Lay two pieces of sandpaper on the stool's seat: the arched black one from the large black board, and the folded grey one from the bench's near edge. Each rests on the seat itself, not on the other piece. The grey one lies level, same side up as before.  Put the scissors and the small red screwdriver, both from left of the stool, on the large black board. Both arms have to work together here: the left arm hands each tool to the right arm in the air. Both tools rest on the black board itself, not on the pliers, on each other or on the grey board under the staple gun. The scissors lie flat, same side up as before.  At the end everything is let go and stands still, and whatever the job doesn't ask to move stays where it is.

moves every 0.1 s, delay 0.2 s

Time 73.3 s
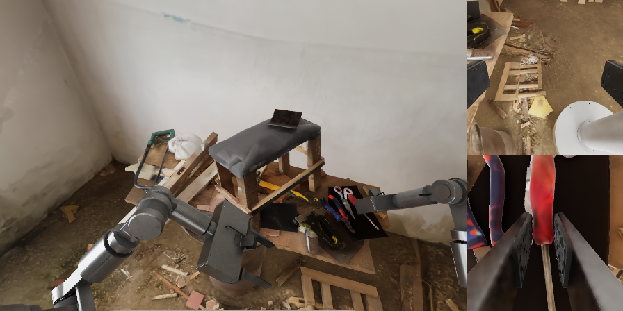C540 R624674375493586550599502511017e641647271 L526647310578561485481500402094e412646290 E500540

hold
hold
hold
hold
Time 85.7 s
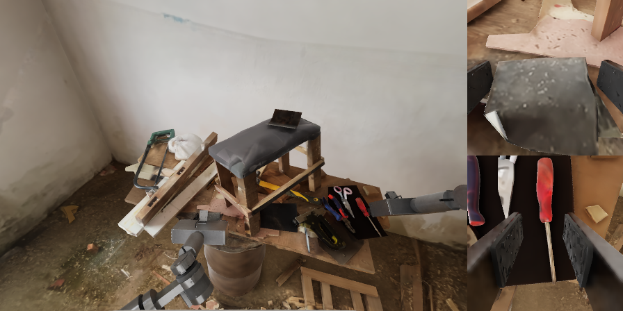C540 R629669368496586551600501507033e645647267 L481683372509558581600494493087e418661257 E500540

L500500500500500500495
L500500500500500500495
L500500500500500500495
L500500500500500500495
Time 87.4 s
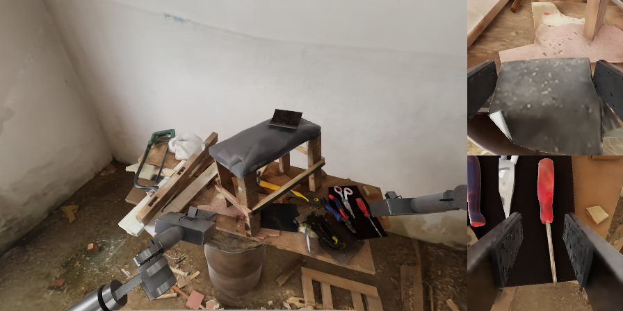C540 R629669368496586551600501507033e645647266 L476679371530558576595492468079e396660263 E500540

L484460519508515494500
L483459520508514494500
L483459520508514495500
L483458520509514495500
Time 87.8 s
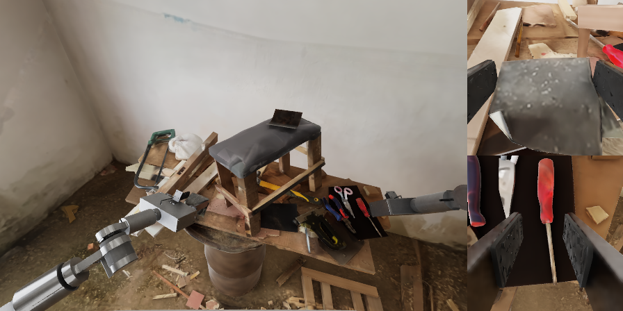C540 R629669368496586551600501507033e645647266 L469662379554546570582489444079e369649273 E500540

L484456521507514496500
L486454521505515497500
L490450521503514501500
L492448522501513505500
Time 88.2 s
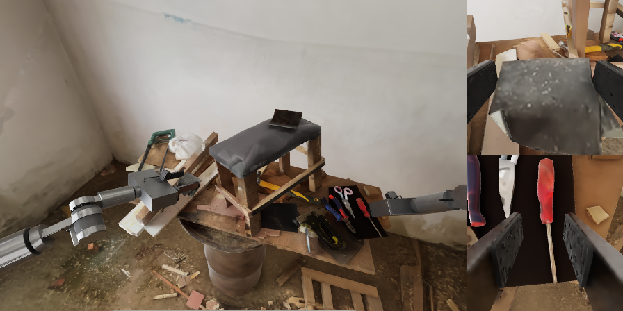C540 R629669368496586551600501507033e645647266 L464644387572534561567490426079e348626287 E500540

L495446522499512508500
L499443521495512509500e511436534
L504438518493513510500e524457532
L509435514493515509500e535468534
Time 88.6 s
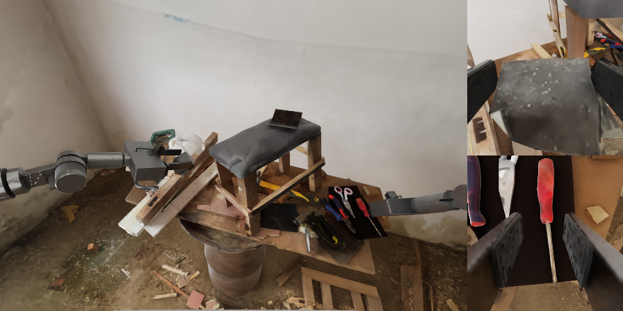C540 R629669368496586551600501507033e645647266 L460627395578541547554495416079e340590305 E500540

L508441514495513509500
L506446515495512509500
L505467509498507505500e532483519
L504488501e513504506
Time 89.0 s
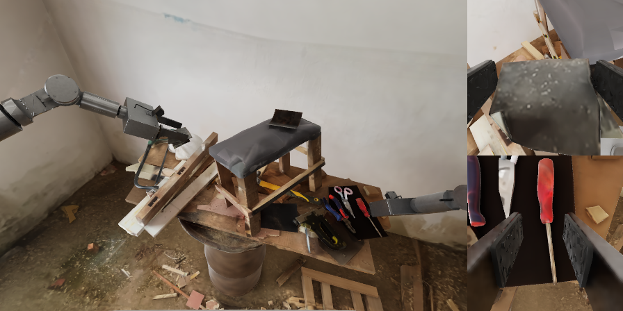C540 R629669368496586551600501507033e645647266 L461604402578557527538493408079e352576318 E500540

hold
hold
hold
hold
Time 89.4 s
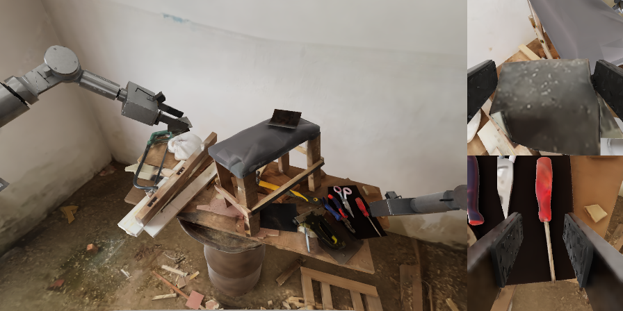C540 R629669368496586551600501507033e645647267 L462598404577558524534494406079e360572323 E500540

L512503502499500500500e510502505
L545511505498498501500e534510514
L584516504497497500500e562519522
L611515497497497499500e582523522
L618508488498498497500e587521515
L604500482499499496500e576516507
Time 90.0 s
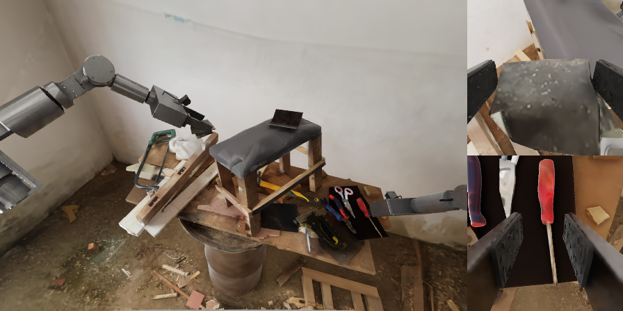C540 R629669368496586551600501507033e645647266 L480601406576559525537491408079e372576327 E500540

L568497485499499497500e550509502
L528497493e521504500
L505499499
hold
